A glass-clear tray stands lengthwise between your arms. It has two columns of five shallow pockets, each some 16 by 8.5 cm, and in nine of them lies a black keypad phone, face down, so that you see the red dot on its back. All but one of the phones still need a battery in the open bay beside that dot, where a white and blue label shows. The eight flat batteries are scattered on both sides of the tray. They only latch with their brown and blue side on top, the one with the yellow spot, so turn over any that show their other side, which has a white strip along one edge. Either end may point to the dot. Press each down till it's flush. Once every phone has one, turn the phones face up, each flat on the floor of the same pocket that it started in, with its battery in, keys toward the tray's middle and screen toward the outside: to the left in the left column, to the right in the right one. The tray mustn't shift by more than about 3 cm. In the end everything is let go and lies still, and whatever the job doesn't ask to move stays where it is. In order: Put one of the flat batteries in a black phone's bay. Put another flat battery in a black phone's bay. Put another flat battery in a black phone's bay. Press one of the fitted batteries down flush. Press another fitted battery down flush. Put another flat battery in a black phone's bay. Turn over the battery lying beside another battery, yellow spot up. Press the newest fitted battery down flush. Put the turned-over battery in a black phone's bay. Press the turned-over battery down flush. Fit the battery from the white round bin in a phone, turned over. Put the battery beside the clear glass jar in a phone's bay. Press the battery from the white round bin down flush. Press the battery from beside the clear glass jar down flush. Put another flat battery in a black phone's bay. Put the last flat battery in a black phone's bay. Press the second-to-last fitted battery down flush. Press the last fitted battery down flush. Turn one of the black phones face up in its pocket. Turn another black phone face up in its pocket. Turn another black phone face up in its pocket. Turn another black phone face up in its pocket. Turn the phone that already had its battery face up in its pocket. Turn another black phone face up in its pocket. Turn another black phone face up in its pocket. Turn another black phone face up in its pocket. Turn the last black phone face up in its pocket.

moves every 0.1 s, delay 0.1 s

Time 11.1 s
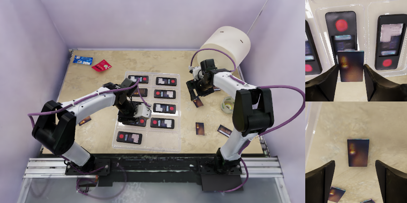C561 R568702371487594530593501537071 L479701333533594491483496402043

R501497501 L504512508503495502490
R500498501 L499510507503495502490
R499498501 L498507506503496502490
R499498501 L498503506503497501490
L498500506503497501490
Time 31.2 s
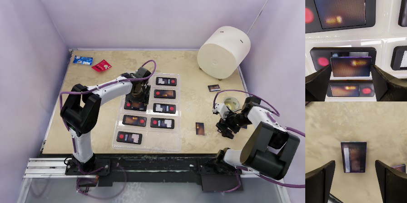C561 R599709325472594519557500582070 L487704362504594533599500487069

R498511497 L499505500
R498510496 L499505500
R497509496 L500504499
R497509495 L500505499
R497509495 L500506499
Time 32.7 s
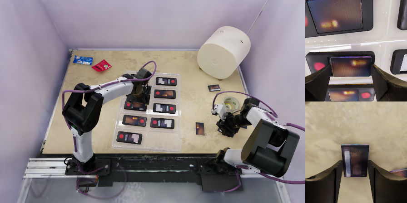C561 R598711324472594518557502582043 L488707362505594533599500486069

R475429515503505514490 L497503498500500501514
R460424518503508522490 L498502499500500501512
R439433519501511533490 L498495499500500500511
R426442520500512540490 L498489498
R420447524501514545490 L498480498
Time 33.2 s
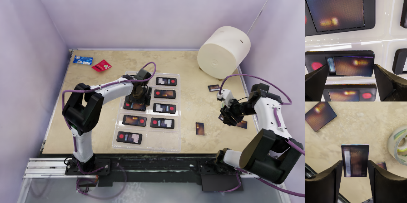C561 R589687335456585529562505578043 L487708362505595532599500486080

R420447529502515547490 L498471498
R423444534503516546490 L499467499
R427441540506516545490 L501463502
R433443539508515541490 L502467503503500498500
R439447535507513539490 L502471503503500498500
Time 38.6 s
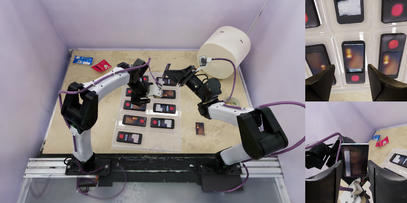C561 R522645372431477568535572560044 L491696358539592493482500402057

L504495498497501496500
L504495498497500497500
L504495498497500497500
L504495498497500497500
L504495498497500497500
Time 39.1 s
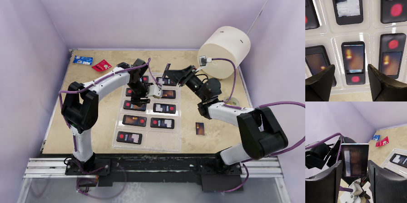C561 R522645372431477568535572560044 L492696358540591492482499402057

L503495499
L501497499
hold
hold
hold
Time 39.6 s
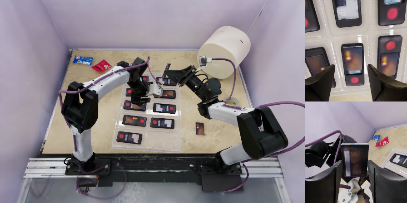C561 R522645372431477568535572560044 L493695358542590490482497402057

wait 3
L500505500
L500510500501498500500
L500518500
L500527499
L499530497
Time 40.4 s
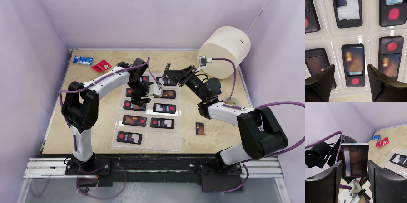C561 R522645372431477568535572560044 L493697358542590490482498402057

L500529499
L500521500
L500513500
L500508499
L499507498
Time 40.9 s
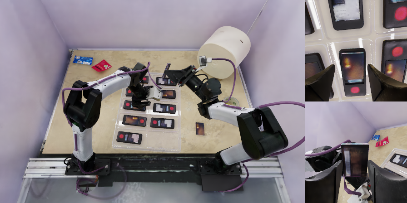C561 R522645372431477568535572560044 L493703358543590491482499402057

L498507497
L498507496
L498506496
L499503498
L500503500
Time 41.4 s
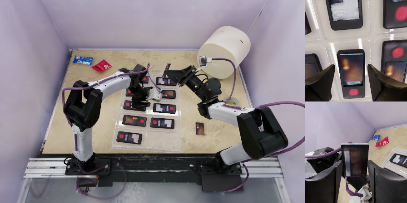C561 R522645372431477568535572560044 L492705357542590490483498401057

L500506501
L500507501
L500507500
L500505500
L500504500
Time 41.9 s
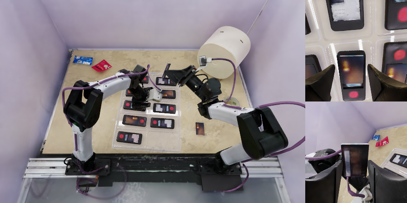C561 R522645372431477568535572560044 L493706357543590491483499401057

L499504500
L499503500
L499503499
L499503499
L499502499
L499501500
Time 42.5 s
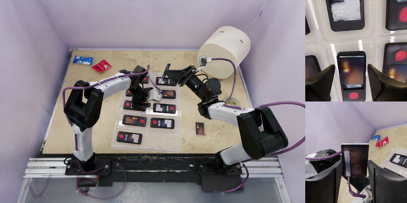C561 R522645372431477568535572560044 L493707357543590491483498401057

L499501500500500501472
L499502500500500500472
L499501500500500500480
L499501500500500500487
L500501499500500500487
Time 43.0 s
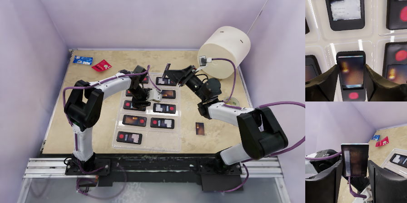C561 R522645372431477568535572560044 L492707358542590491484498401043

L500501499500500500487
L500499499
L500496500
L497491501500499503490
L493485501501498506490
L490483502501497509490
L489481505502497510490
L493482505502498508490
L497487503502499505490
L499490501
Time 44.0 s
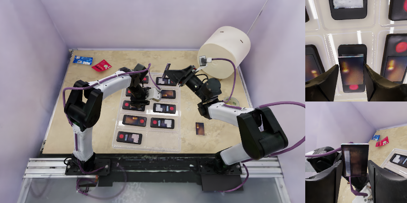C561 R522645372431477568535572560044 L489705358533594493487498401043

L501492501
L502492501
L503491501
L503491501
L503491501
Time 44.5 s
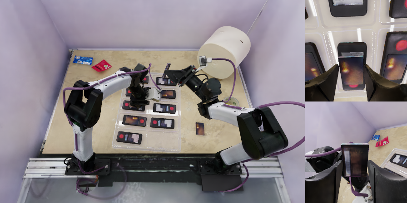C561 R522645372431477568535572560044 L488705358532595493487498401043

L503491502
L503492503
L502495502
L501497501
L500498500
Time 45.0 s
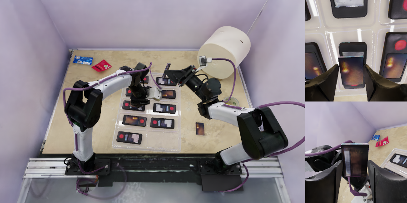C561 R522645372431477568535572560044 L489703358532595494487498401043

L500498501
L501498501
L501498501
L500498501
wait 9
L499501500
L498503499
L498505499
L498508498
L498508497
L497508497
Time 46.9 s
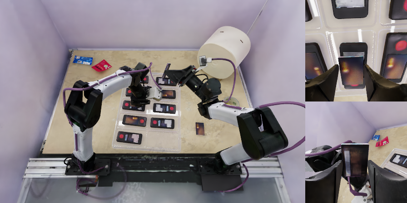C561 R522645372431477568535572560044 L489704359532594494487498401043

L497506497
L497505498
L497505497
L497505497
L498505497
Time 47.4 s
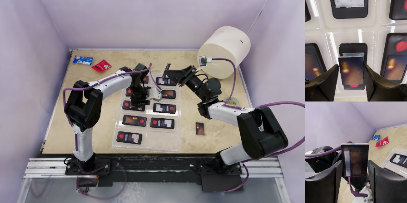C561 R522645372431477568535572560044 L489705358532594494487498401043

L499503499
L500504500
L500506500
L500507500
L500506500
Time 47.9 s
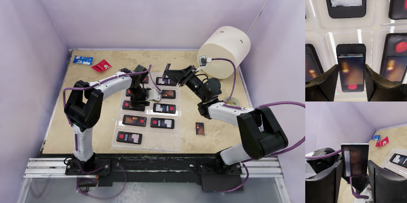C561 R522645372431477568535572560044 L488706358532594494487498401043

L500504501
L500504500
L500503500
L500503499
L500503499
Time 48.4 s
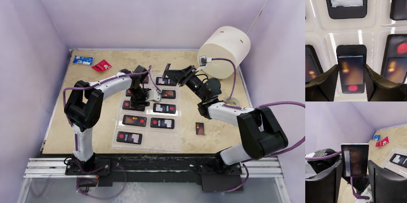C561 R522645372431477568535572560044 L488707358533594495487499401043

L500503499
L499503499
L499503499
L500503499499500501514
L500504499499500501510
L499499499499500501509
L498494500499499500500
L499485500
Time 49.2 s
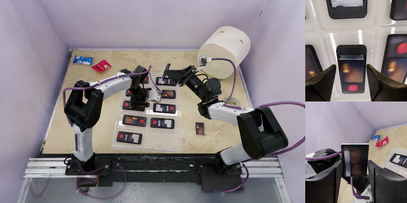C561 R522645372431477568535572560044 L488707358533594495487499401053

L499476499
L501472500
L502470502
L502475501
L501480500
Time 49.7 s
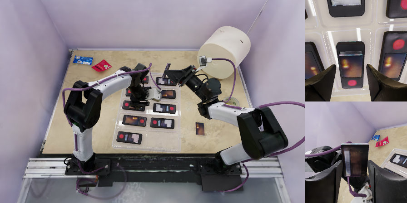C561 R522645372431477568535572560044 L488702357532595493487497401053

L501488500500500499473
L502493502501500499473
L503501503501500499480
L503508503
L503515503
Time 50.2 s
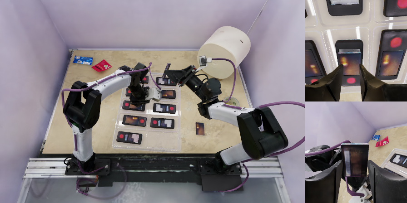C561 R522645372431477568535572560044 L488702357532595493487497401026

L502522501
L501524500
L501523501
L502519502
L501515501
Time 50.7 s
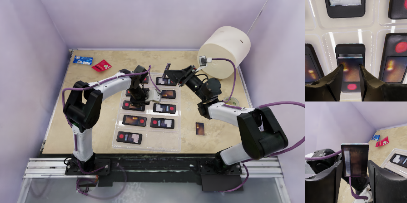C561 R522645372431477568535572560044 L488707358533594495487499401026

L501511500
L500510499
L500510499
L500510499
L500510499
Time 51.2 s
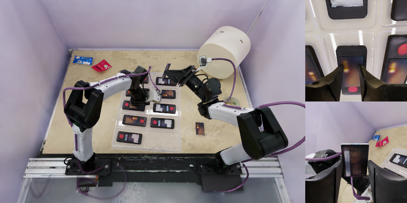C561 R522645372431477568535572560044 L488708358533594495487499401026

L500508499
L500506498
L500506499
L500497499
L499488499
L500471498
L500455499
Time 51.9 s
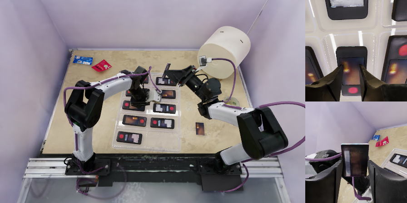C561 R522645372431477568535572560044 L488708358532594494487498401026

L499443501497497499500
L497438501496493498500
L491443499488484496500
L486449499481476494500
L485451501473466492500
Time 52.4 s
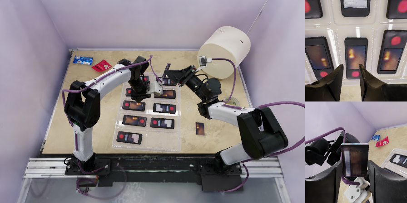C561 R522645372431477568535572560044 L489691362535593494496495400026

L486457499466461491500
L492459495461458490540
L497457491459457489540
L503453490459455488540
L507450490459455487523
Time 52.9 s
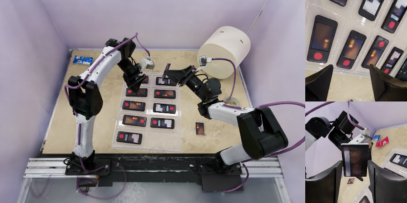C561 R522645372431477568535572560044 L485679370550585485540461417069

L512449491459454487518
L516448494459454486508
L521449497460454486500
L525449501460454486500
L530448505462454485500
